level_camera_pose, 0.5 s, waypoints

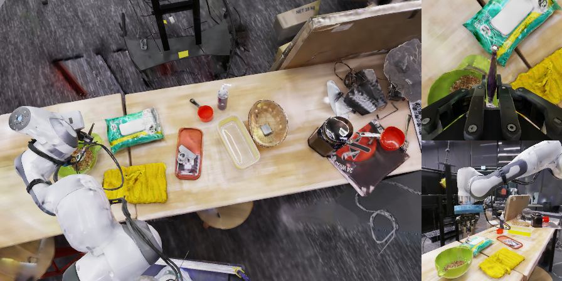R -476 1021 326, 11 98 14, 89 -3 -46, 15. Camera 1216, 0 96 29, 100 0 0
R381755332511598514589497454015

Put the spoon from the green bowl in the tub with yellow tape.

R442755334506600508599495489000
